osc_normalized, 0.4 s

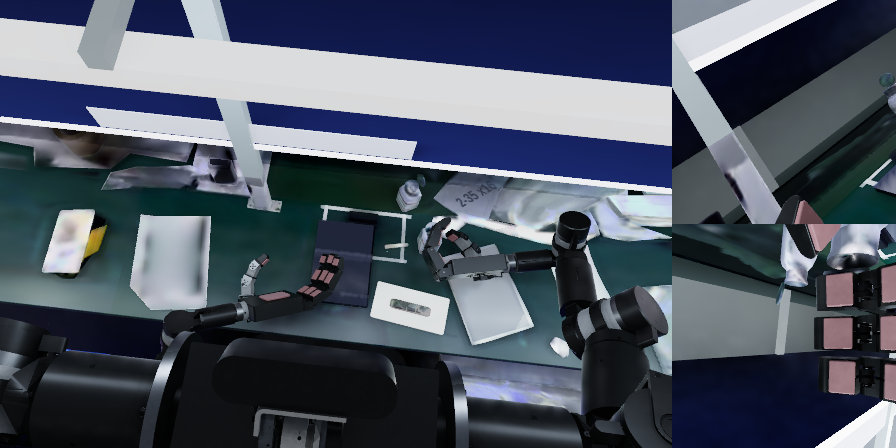R 501 -266 133, 33 60 -73, 8 75 65, 30, tips -24 93 159, -35 120 150, -40 142 127, -37 161 101. L 389 143 112, 73 7 -68, -38 87 -32, 118, tips -31 -93 163, 56 -218 211, 50 -244 186, 47 -260 152. Camera 22 -24 1405, 34 2 -94, 11 -99 2

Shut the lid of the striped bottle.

[-0.001, -0.001, -0.030, 0.000, 0.000, 0.000, 0.50, 0.000, 0.000, 0.000, -0.001, -0.006, -0.005, 0.000, 0.000, 0.000, 0.000, 0.000, 0.000, 0.000, 0.000, 0.000, 0.000, 0.000, 0.000, -0.93, 0.000, 0.000, 0.000, 0.000, 0.000, 0.000, 0.000, 0.000, 0.000, 0.000, 0.000, 0.000]
